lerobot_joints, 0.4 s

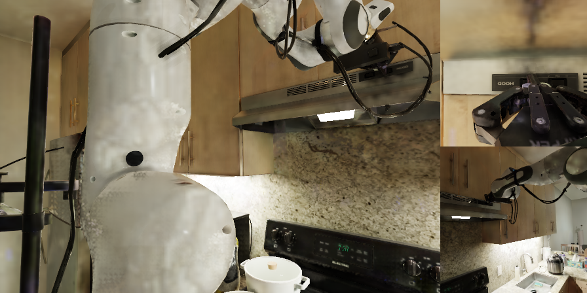R joints -1 -1 2 -95 -3 163 5, 756 19 944, 92 0 -39, -1 100 0, 0. Camera -92 -271 676, 60 80 5, 80 -60 -1
{"j1.pos": -1.0, "j2.pos": -0.7, "j3.pos": 2.2, "j4.pos": -95.5, "j5.pos": -2.9, "j6.pos": 162.9, "j7.pos": 4.5, "grip.pos": 0}

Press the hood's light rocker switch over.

{"j1.pos": -0.9, "j2.pos": 1.5, "j3.pos": 2.5, "j4.pos": -92.9, "j5.pos": -3.9, "j6.pos": 162.9, "j7.pos": 5.5, "grip.pos": 0}
